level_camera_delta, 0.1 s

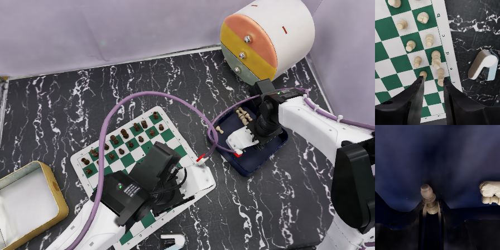R 249 737 290, 0 100 1, -55 -1 84, 16. L -45 640 82, 41 90 13, 36 -3 -93, 25. Camera 754, 0 92 40, 100 0 0

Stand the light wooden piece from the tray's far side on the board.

R500495500499500500484 L503498503501501496522
